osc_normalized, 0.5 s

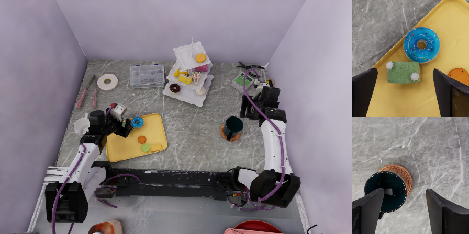R 292 -344 173, 64 -2 -77, -4 -100 -1, 63. L 257 248 79, 74 -41 -54, -48 -87 0, 79. Camera -161 -13 972, 46 1 -89, 4 -100 1

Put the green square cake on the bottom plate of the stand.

[0.000, 0.000, 0.000, 0.000, 0.000, 0.000, -0.37, 0.040, 0.022, -0.138, 0.007, -0.032, -0.001, -0.76]
